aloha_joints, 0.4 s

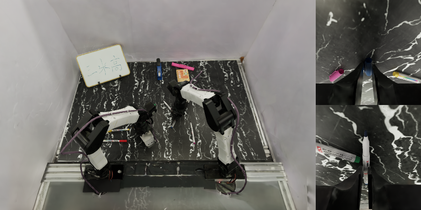R joints 32 121 88 -58 0 60, 300 -80 13, 0 -1 -100, -46 -89 1, 9. L joints -43 99 58 -50 0 102, 233 134 13, -1 1 -100, -58 82 1, 13. Camera -170 0 954, 51 3 -86, 0 -100 -3
[-0.755, 1.721, 1.005, -0.880, -0.003, 1.778, 0.14, 0.559, 2.112, 1.542, -1.018, -0.004, 1.040, 0.10]

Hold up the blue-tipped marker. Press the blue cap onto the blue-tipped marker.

[-0.679, 1.464, 0.972, -0.872, 0.050, 1.830, 0.00, 0.587, 2.029, 1.614, -1.132, -0.126, 0.881, 0.00]
